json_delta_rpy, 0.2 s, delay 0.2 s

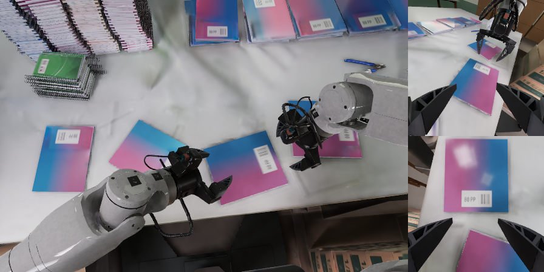R 339 -248 54, -6 28 -96, 98 19 0, 89. L 294 -44 120, 34 -71 -62, -81 -55 19, 90. Camera 109 8 815, 36 -4 -93, -12 -99 0

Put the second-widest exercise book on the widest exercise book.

{"left": {"position": {"x": -2.3, "y": 9.3, "z": -18.7}, "rotation": {"roll": 5.2, "pitch": 0.4, "yaw": -1.0}}}
